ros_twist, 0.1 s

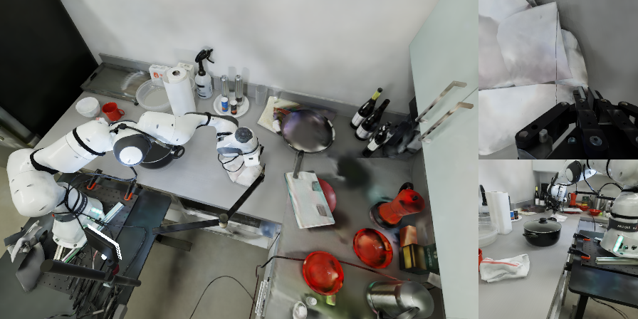R 675 503 52, 16 28 -95, 43 84 32, 9. Camera 748 -148 1140, -13 49 -86, 97 26 0

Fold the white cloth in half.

twist: {linear: {x: -0.046, y: -0.077, z: 0.126}, angular: {x: 0.13, y: -0.03, z: 0.01}}
gripper: {position: 0.000}
